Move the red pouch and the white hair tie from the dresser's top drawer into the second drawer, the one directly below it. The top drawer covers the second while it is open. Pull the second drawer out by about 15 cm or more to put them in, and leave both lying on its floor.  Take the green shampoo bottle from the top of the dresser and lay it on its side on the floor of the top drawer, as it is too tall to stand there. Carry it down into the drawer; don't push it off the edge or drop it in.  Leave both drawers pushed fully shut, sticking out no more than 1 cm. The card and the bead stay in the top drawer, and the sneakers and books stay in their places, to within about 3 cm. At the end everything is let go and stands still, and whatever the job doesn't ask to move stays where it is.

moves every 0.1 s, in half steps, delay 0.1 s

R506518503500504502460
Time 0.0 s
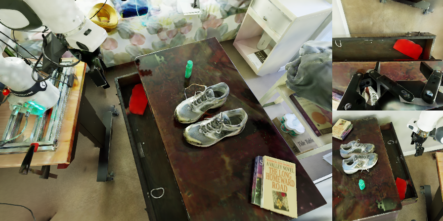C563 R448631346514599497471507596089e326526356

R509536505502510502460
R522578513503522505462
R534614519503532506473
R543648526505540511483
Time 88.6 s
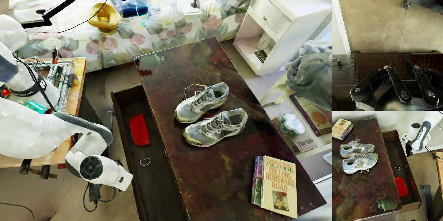C563 R450733277509600504467499594033e399570301

R498496502
R498496502
R498496502
R498496502
R498496502
R498496502
R509494507
R523490511
R536490517500500498500
R548490519499500496500
R571494524498502484500
R593498529498502473500
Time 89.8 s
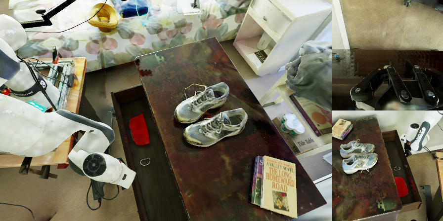C563 R454732279510599504465500594033e400571302

R622500539497502461500
R645502549496500453500
R656502552497500449500
R660504553497498447500
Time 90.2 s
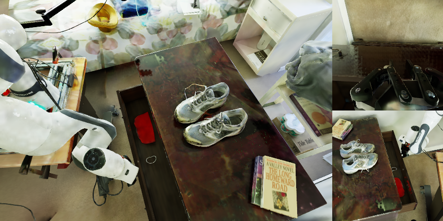C563 R466732283527596501466509594033e402575301

R655506548499496449500
R649508545499496451500
R628508536500498460500
R609508529500498468500
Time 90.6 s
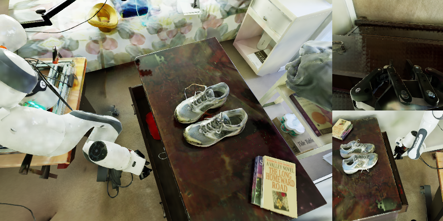C563 R481732288544590500467517593033e404583299

R594506523501498480500
R584506522500498486500
R576504519501500492500
R574504518499500494500
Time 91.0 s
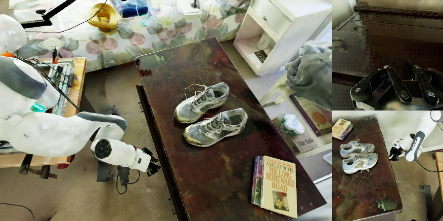C563 R491733292552585500467519592033e406589299

R568504516
R563504515
R557504512
R553504511
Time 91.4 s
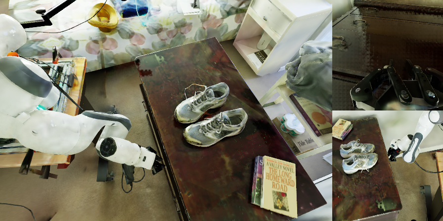C563 R496733294553585500466521592033e408591301

R545504508
R540504506
R536504505504506499500
R532504504504506499500
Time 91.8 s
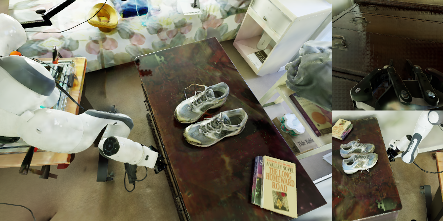C563 R498733294554584500466521591033e409591302

R532504504504506499500
R532504504504506499500
R530504504
R526504504
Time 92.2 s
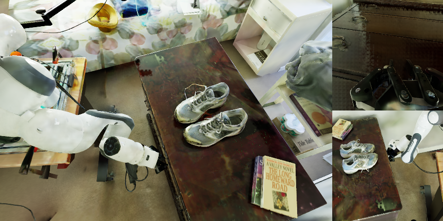C563 R499733294554584501466521592033e409592302

R522504501
R518504503
R512502502
R506502501
